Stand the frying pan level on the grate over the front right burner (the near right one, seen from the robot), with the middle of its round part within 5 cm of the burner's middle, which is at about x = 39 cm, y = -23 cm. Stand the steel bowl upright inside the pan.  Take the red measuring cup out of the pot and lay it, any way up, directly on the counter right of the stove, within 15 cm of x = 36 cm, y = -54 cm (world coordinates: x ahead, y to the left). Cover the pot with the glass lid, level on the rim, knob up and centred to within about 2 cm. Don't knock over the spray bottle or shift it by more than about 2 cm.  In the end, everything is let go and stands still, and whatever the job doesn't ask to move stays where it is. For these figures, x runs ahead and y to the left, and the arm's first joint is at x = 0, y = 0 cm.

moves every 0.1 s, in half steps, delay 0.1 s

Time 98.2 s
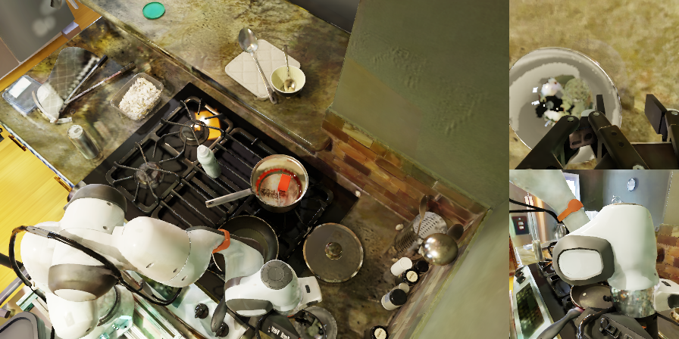C563 R527816287519597485417524551045e421683305

R512500499505498494500
R511500501503498495500
R511500501503498495460
R508500502502498496460
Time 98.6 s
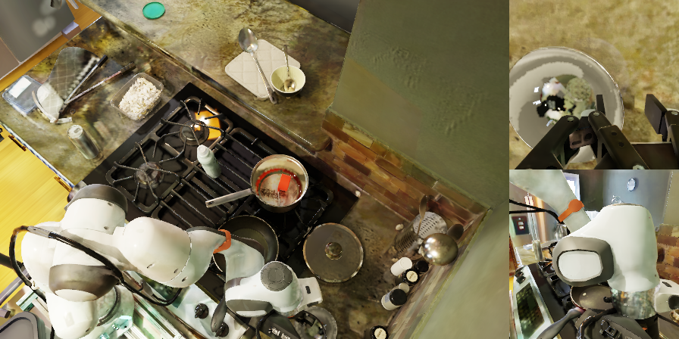C563 R527816287520597486418525551043e422684305

R504502500502498496460
R502502501501498498467
R498500499500500500476
R496500500500500500485
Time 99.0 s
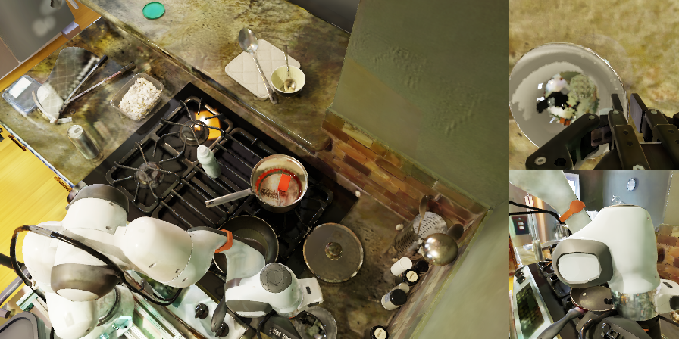C563 R529816287522597487417526550011e422684305

R497500501500500500493
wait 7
R497478501
R497456501
R496430500
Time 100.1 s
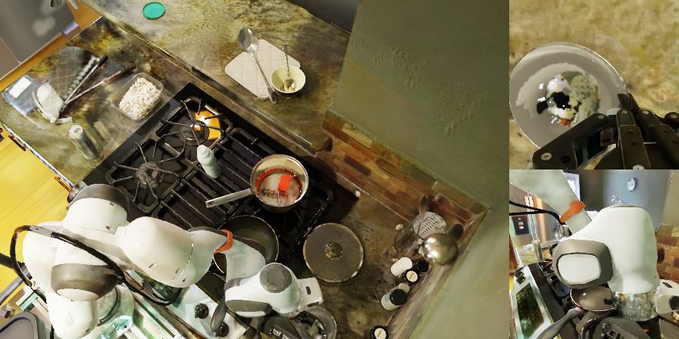C563 R529816287522597487417526550003e422684305

R496410500
R492408498
R493416496
R493440496
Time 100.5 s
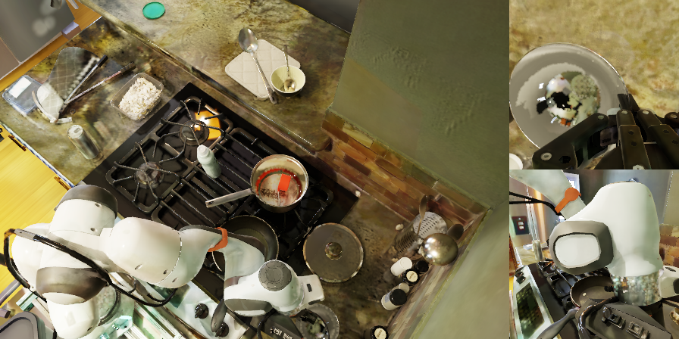C563 R529807288523596488417526549003e417681303

R493462496
R496478495498504504497
R496486495496504503497
R496488495496504503497
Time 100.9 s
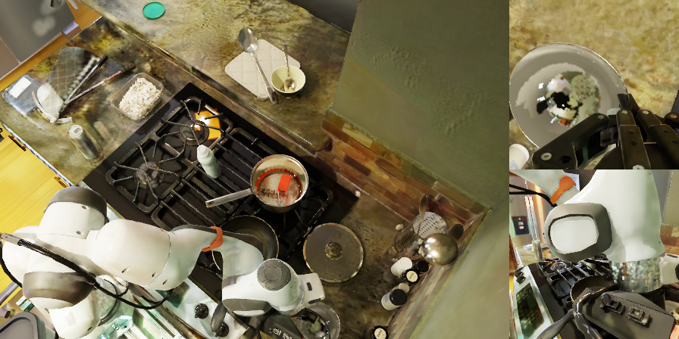C563 R529802288524597489417526549003e413679302

R496488495496504503497
R497488496
R499488497
R501490498
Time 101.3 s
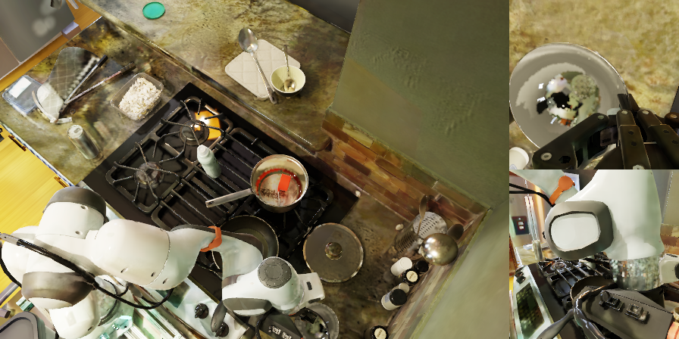C563 R528802287522597487417526550003e413679302

R501494498
hold
hold
hold
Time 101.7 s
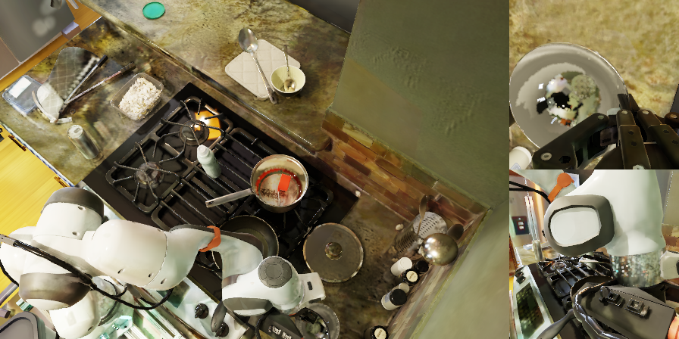C563 R528800287522597487418526550003e412679301

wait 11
R487480516
R472458533
R445430560502498501497
R422406579503496499497
R410408584505496498497
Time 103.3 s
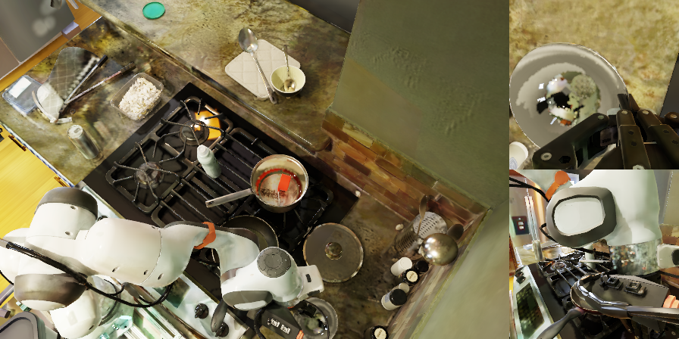C563 R526797291521596484417526549003e408678300

R406422583505496498497
R407438576505496498497
R424460556505496498497
R427472555504496500497
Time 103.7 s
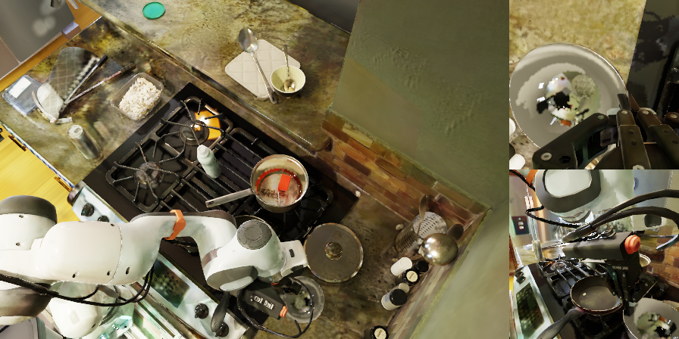C563 R516786303522597486416526547003e395674294

R425480559503496499497
R421482567503494499497
R434484559
R432486559
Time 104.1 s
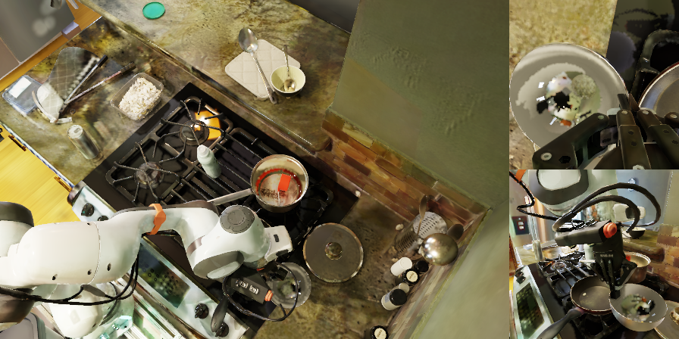C563 R507783312522597487415525546003e387674291

R430488559501496498497
R423492564501494498497
R434492554
R432494555
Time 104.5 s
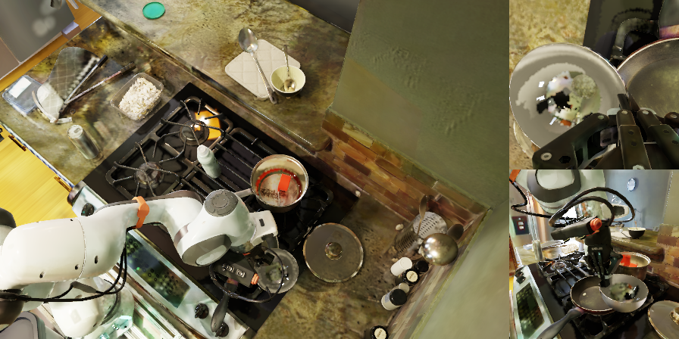C563 R499783321522597488414525544003e381674289

R430494554501496498497
R424494562
R436494551501496498497
R436508551501496498497
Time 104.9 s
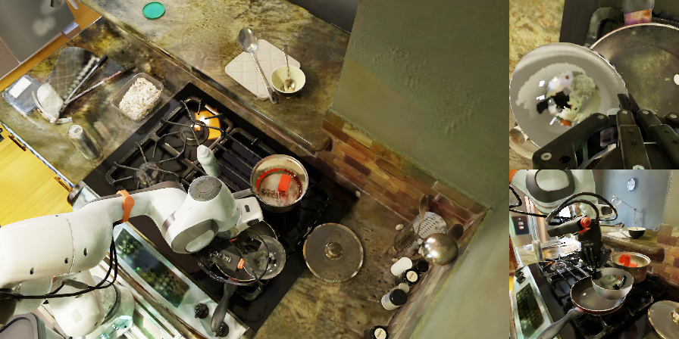C563 R490783330523597488413525542003e377674288

R436522551503494499497
R433534553
R446528544
R461536536
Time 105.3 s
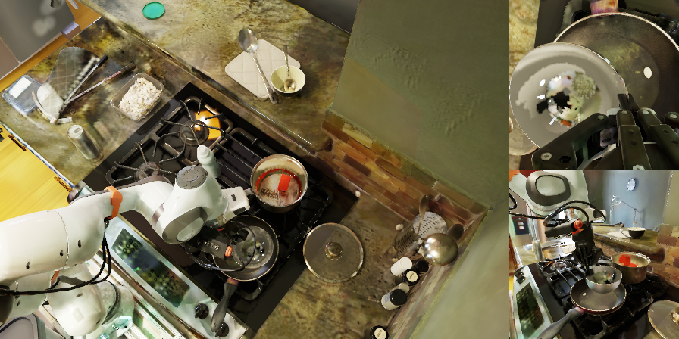C563 R482786337522597488412525540003e375675287

R476540526
R484546519
R489546517
R495534513
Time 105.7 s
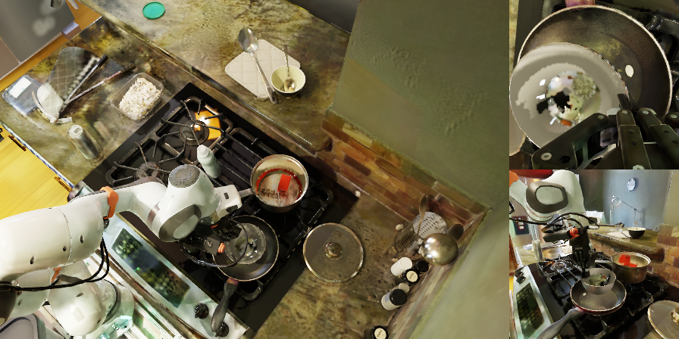C563 R477792340522597489412525540003e375674288

R499530511
R502526510
R503524508
R502524505
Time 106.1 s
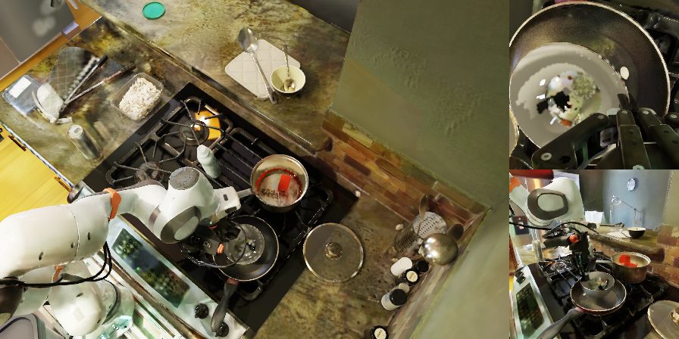C563 R476796341522597489412525540003e377674289

R502524505
R504524505
R504520505
R505516503
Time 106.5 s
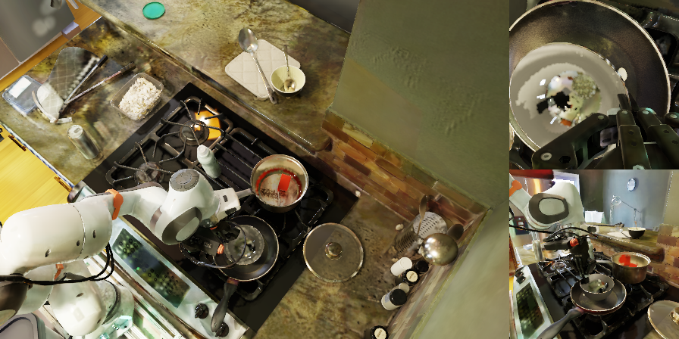C563 R476799341522597489412525540003e379674291

R504512502
R504508502
R504504502
R503504504
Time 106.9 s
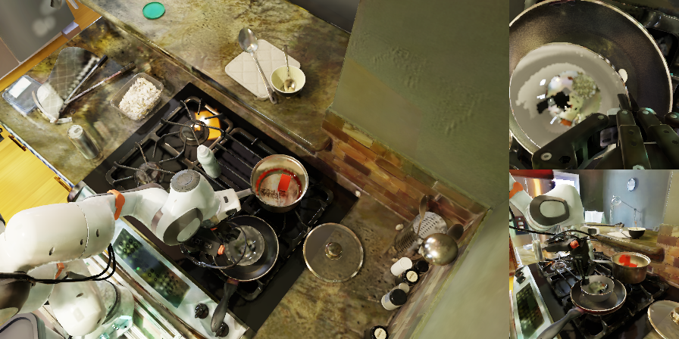C563 R476800341522597489412525540003e380674292

R503504504502498496524
R502504501501498498523
R502504501501500498522
R500504500500500500513
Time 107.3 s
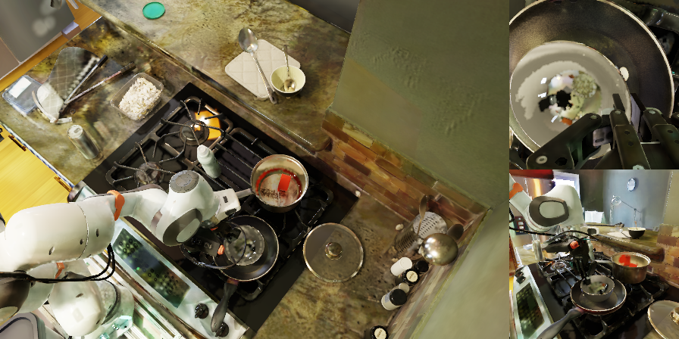C563 R477800342523597490412525539017e380674292

R500502500500500500505
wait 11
R509476509
R516452517499498502500
R530416533501496503500
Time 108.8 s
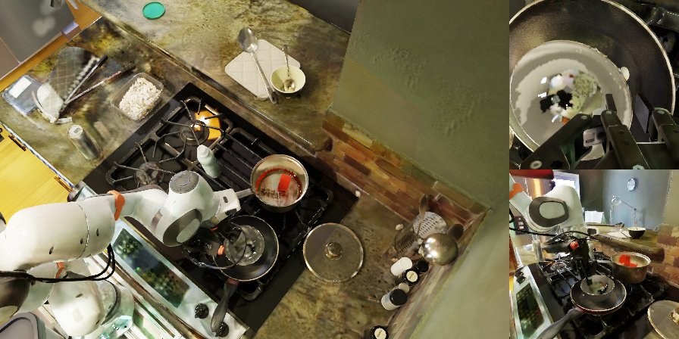C563 R478800342524597490412526539026e380674292

R537388546500494504500
R546378564501492507500
R551380575502490510500
R551408580501488512508
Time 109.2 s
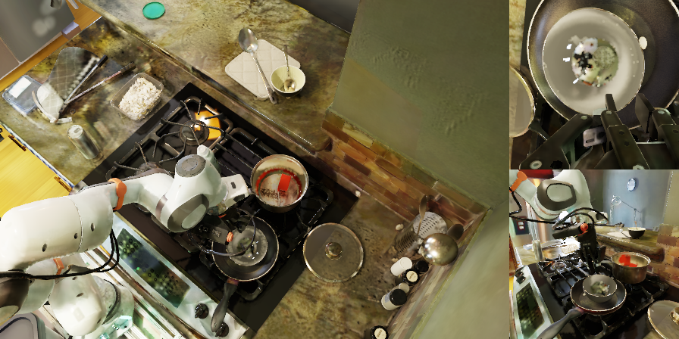C563 R485786348525596490412527538026e380674292

R552436583502486514508
R551462580501486516506
R554482584500486518506
R558492585498486517506
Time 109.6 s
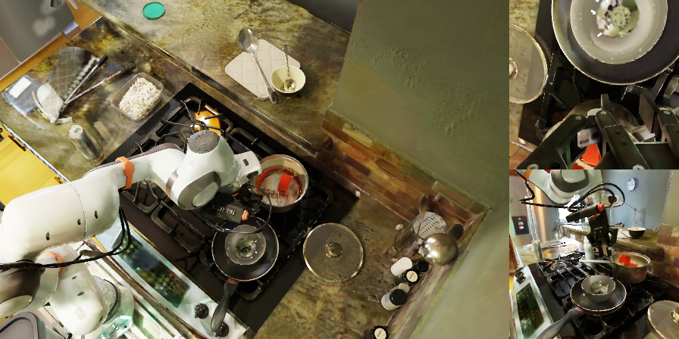C563 R493775358524597493410525535035e385674296

R558496588498486517505
R560498589501486516508
R559498591501486516508
R557498587501486516506
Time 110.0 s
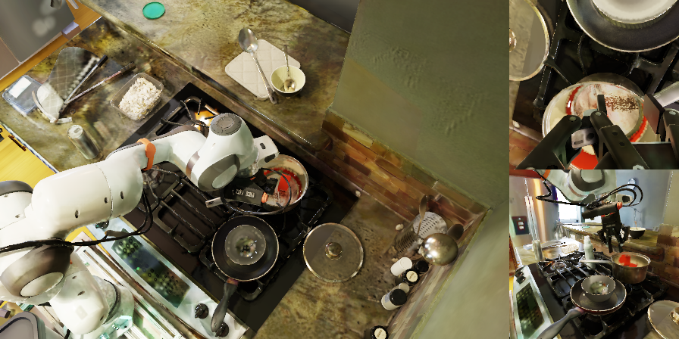C563 R502774369521598494407522530045e395675305

R541496566500488513500
R535496558501488512500
R529494553501490512500
R524490550503490513500
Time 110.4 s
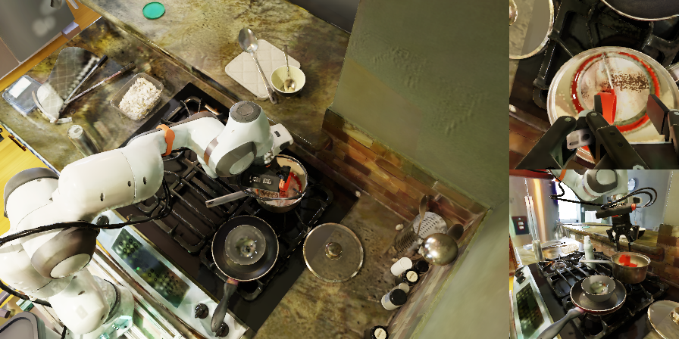C563 R509775378519598495405519526048e404678313

R521490547503490513500
R515490541502492510500
R511492535502492510500
R506492532502494510500
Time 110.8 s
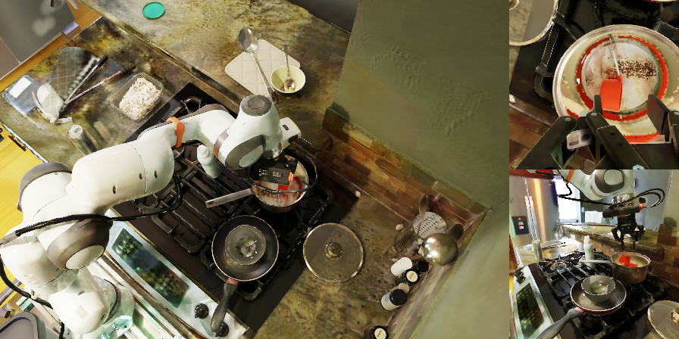C563 R514775383517598496405518524048e408680317

R505492530502494510500
R503490529500494509500
R503490529501494507500
R502490528503494508500
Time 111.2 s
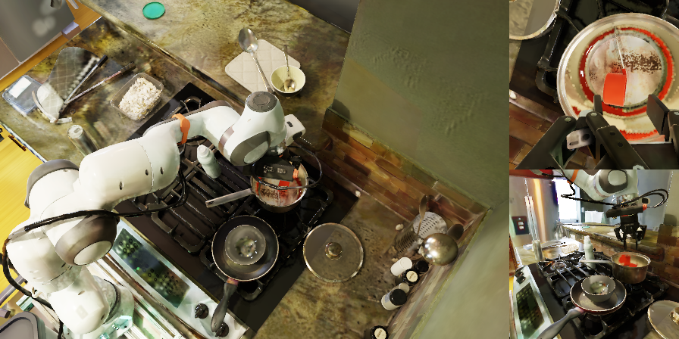C563 R516775385517599496404517524048e411681319

R497492523503494508500
R493492519503494508500
R490490515501494507500
R489490512501494507500
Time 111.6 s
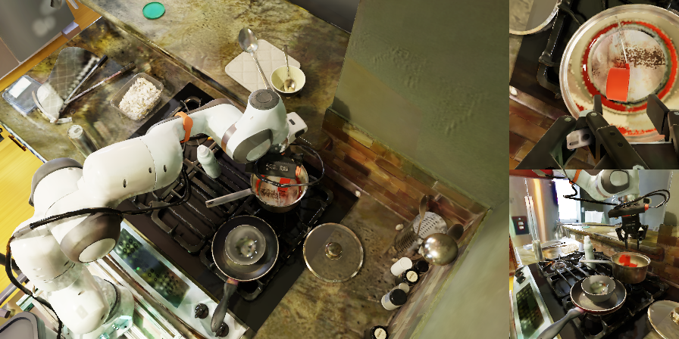C563 R517775387517599496404517523048e412682320

R487490512501494507500
R487490512501494507500
R490490511501496507500
R495494506
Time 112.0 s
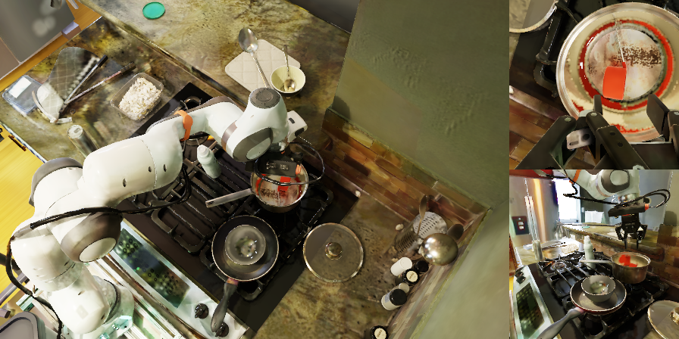C563 R516774388515599496404515522048e412682321

hold
hold
hold
hold
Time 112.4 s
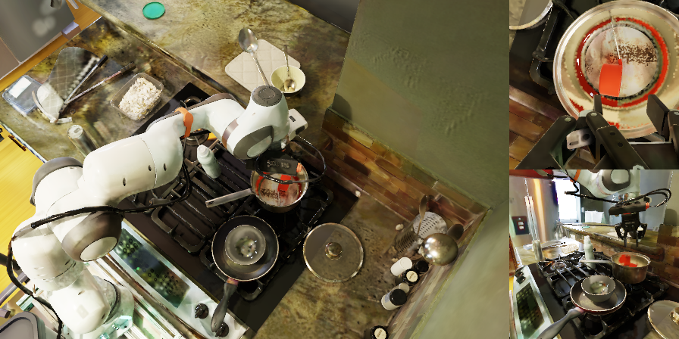C563 R516774388513599497403514521048e412682321

hold
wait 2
R504524502500508500500
R507550504500516500500
R512578504501520498500
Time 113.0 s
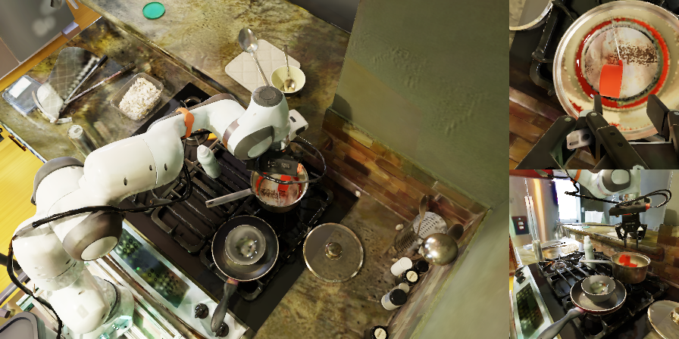C563 R516775388513599496403513522048e413683322

R515598505501520498500
R512580506502516496500
R512582504504512497500
R513582502505508496500
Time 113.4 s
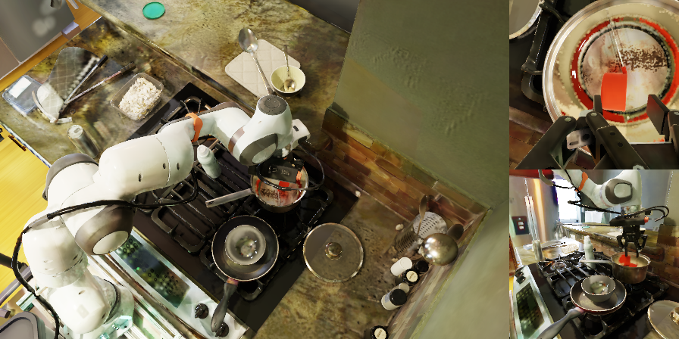C563 R518787388511599494405512528048e417686325

R512580499505506496500
R510580498503506495500
R507564499505506496500
R504550500505506496500
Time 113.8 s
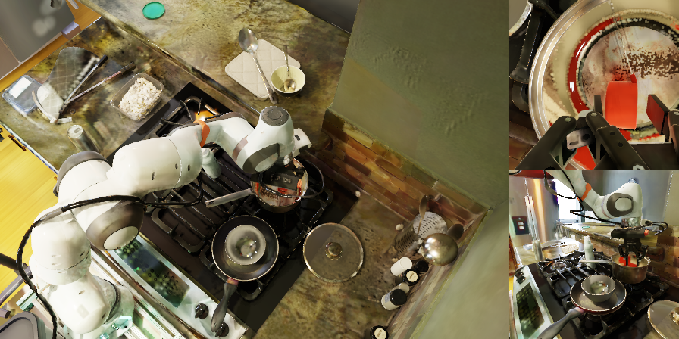C563 R519798388511599494405512529048e420689328

R504532500505504496500
R503522499505504496500
R500514500505504496500
R500512500505504496500
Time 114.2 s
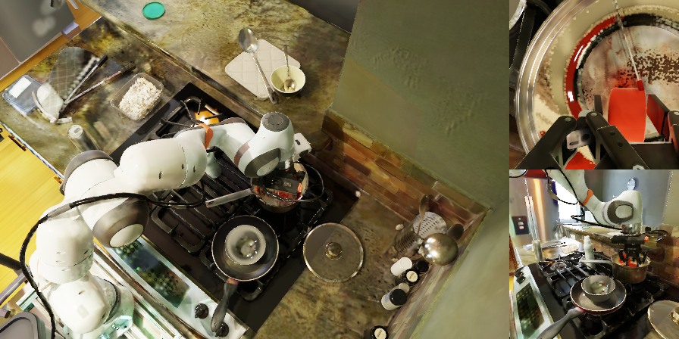C563 R520803388511599494405513529048e422691330

R498510499505504496500
R498508499504504497500
R498506499504504497500
R498506499504504497500
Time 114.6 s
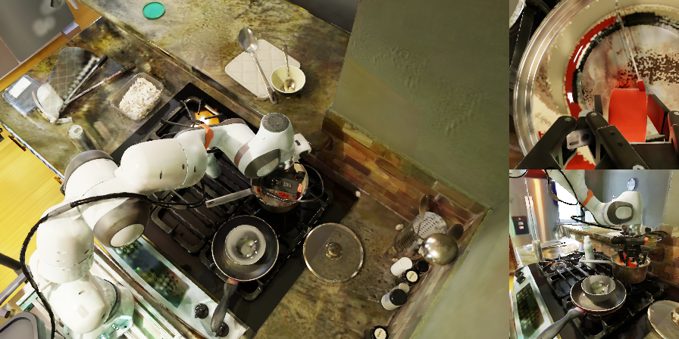C563 R520804388511599494405513529048e422691330

R498506499504504497460
R498506499504504497460
R498504499502504496460
R498500499501502498463
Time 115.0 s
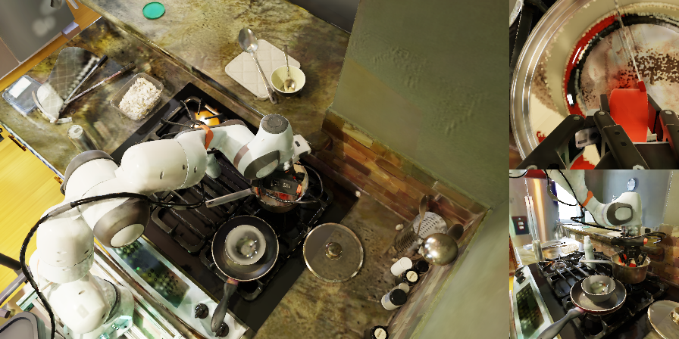C563 R520805388512599495406513531034e422691330

R497498496500500500470
R496498495500500500470
R496498495500500500470
R495498497
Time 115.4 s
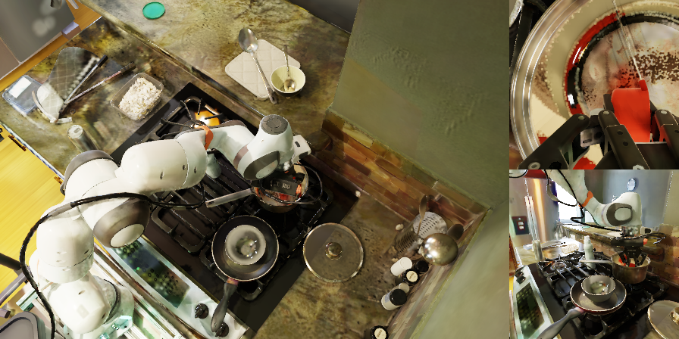C563 R521805388513599496406514531030e422691330

R495498497
R496500498
hold
R496474498
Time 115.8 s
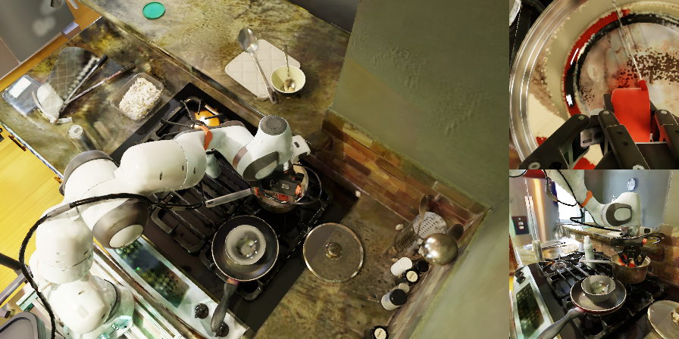C563 R520805388513599496406513532030e421690329

R493450501
R490412502
R483380503
R486368502
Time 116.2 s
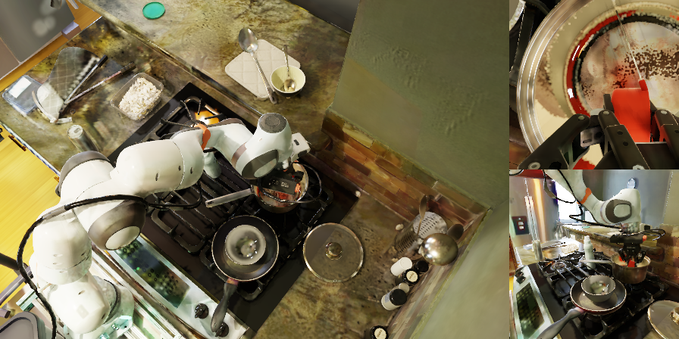C563 R519800389513599497406513532030e420689328

R489368504
R495394502
R499418502
R504452502493498501490
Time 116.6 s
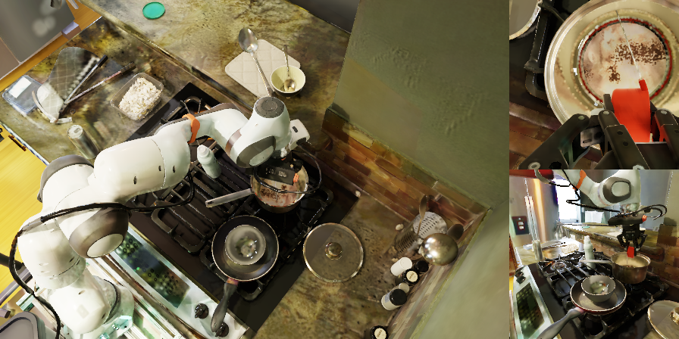C563 R517782388513599498406513532030e414684323

R507476504493498501490
R508488506493498501490
R508492506
R508492506
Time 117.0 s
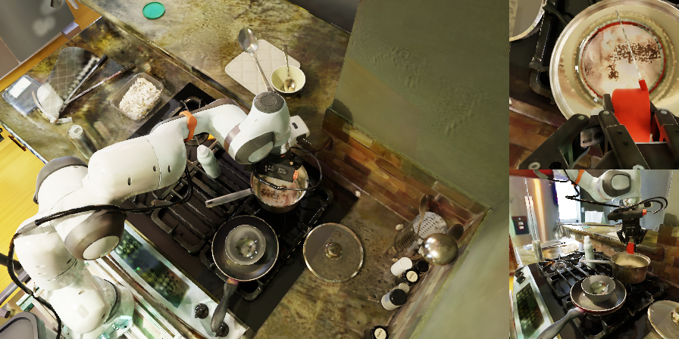C563 R517778388513599498406513532030e413683322

R510492507
R510494507
R511498505
R510502503
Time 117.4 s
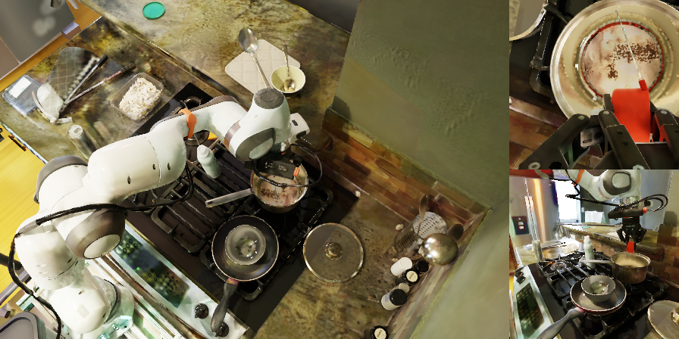C563 R517777389513599496406513531030e413683323

R506504501
R503502499
hold
hold
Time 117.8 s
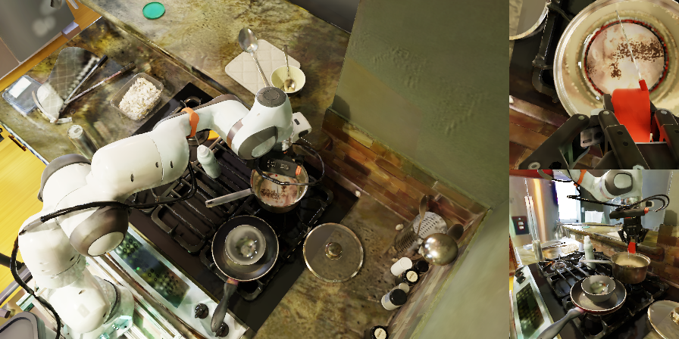C563 R518778389513599495406514531030e414684324

R496496498
R496498498
R496498498
R496498498
R496498498
R496498498
R496498498
R496498498
R496498498
R496498498
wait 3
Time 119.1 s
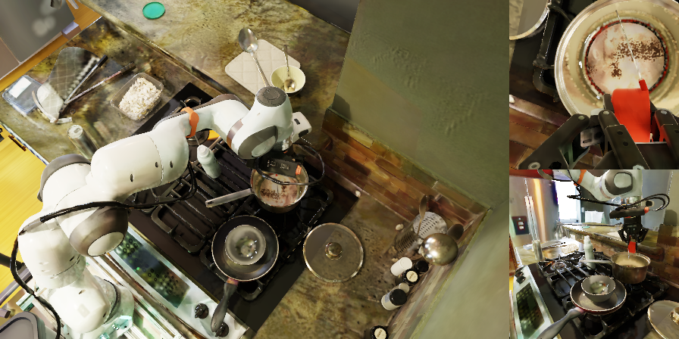C563 R518777389513599495406514531030e414684324

hold
hold
hold
hold
hold
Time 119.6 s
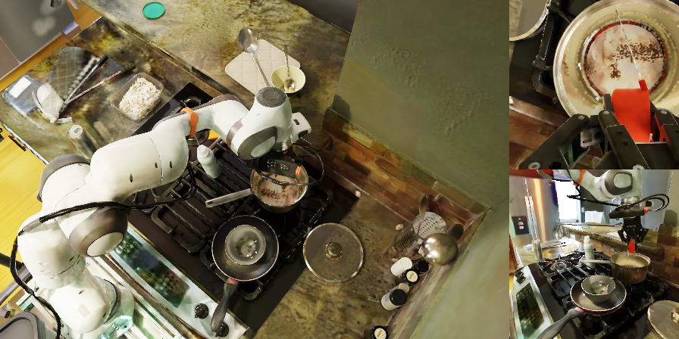C563 R518777389513599495406514531030e414684323

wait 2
R509498473
R517494444
R517494444
R523494429504498502490
R524494422504496502490
R527498413505494503490
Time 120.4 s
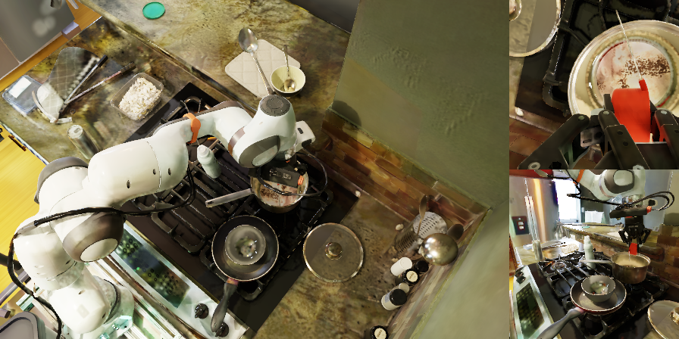C563 R520776380512599494407513533030e413683321

R522498430505494503490
R521500432507494504490
R521502432509494505490
R524502427509494505490
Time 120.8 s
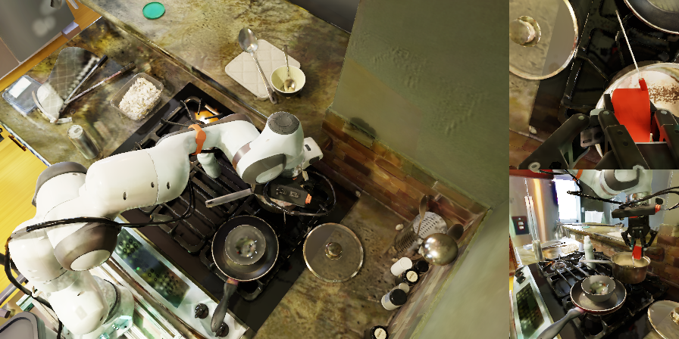C563 R523776367511599493406512533030e413681317

R522502439509496505490
R524502436509496505490
R525502434509496505490
R525502425509494505490
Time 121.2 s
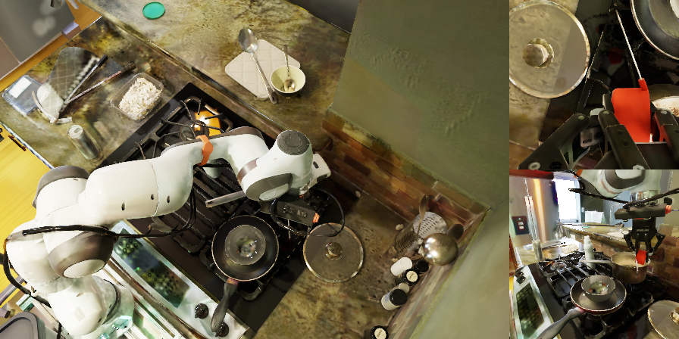C563 R526776355509599494406510533030e413681314

R522500439507496504490
R522500435507496504490
R523500433507496504490
R523500424509494505490
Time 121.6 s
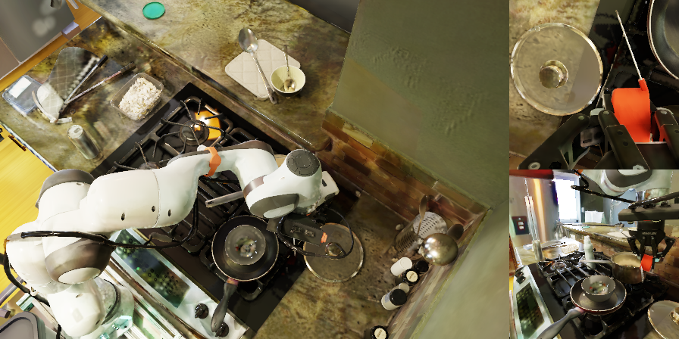C563 R529776345507600495406509533030e413681312

R520500438509494505490
R520500434508496506490
R521500432508496506490
R526500423506496505490
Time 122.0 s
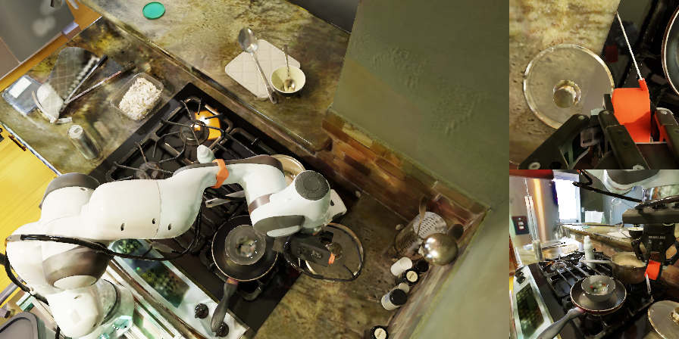C563 R532776332506600496406507533030e414681309

R526498439506496505490
R530500437506496505490
R535500435506494505490
R541504424506494505490
